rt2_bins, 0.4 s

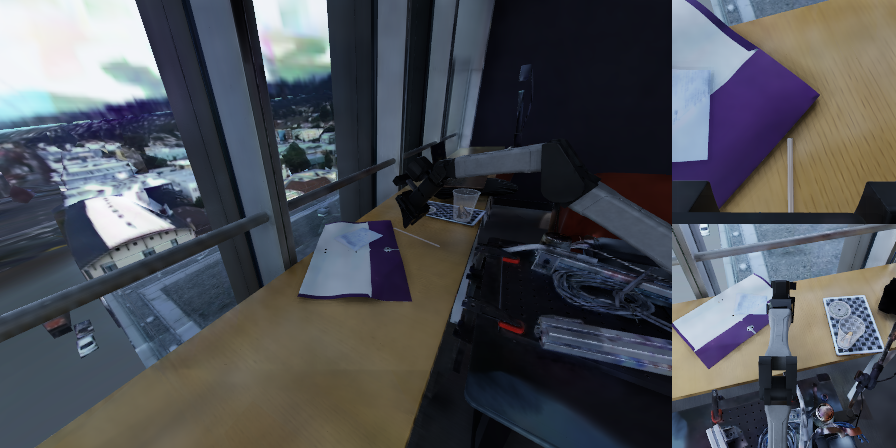R 596 -157 48, 59 -20 -78, -32 -95 -1, 36. Camera 350 599 412, 56 -72 -41, -81 -59 -7

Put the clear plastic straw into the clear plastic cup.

0 131 127 119 129 130 128 132
